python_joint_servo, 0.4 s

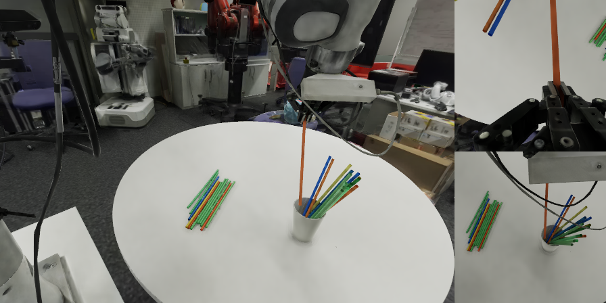R joints -7 18 -14 -99 32 123 -79, 676 -155 331, 30 28 -91, -67 74 1, 7. Camera 132 -418 545, 61 62 -49, 72 -69 2
arm.servo_j([-0.125, 0.309, -0.238, -1.720, 0.564, 2.154, -1.373])
arm.gripper.move(0.007)

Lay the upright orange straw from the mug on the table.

arm.servo_j([0.049, 0.304, -0.300, -1.880, 0.094, 2.150, -1.013])
arm.gripper.move(0.000)
